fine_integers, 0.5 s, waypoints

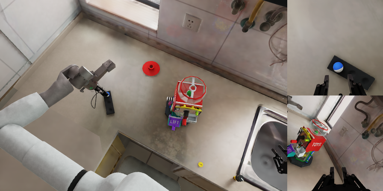R 411 -339 326, 56 83 -8, 71 -42 56, 16. L 390 430 72, 25 -8 -96, -27 -96 0, 42. Camera 99 26 1024, 36 19 -91, 47 -88 0
41072,-33885,32567,-15075,-15186,-19342,1642,38991,42985,7215,30446,-4185,4108,4151

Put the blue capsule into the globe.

41071,-33891,32587,-15065,-15200,-19354,1643,39986,42420,2464,30494,-4008,3996,4226
